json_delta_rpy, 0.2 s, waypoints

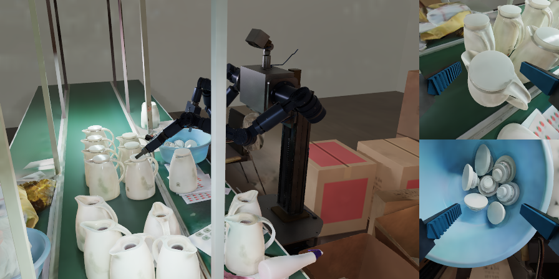R 311 -432 182, 30 0 -95, 0 -100 0, 91. L 689 16 231, 68 -39 -62, -49 -87 0, 92. Camera 950 1741 926, -32 -88 -34, -94 34 0

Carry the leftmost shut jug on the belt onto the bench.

{"left": {"position": {"x": 3.3, "y": -0.9, "z": -3.6}, "rotation": {"roll": -0.4, "pitch": 0.4, "yaw": 0.1}, "grip": 0.99}}
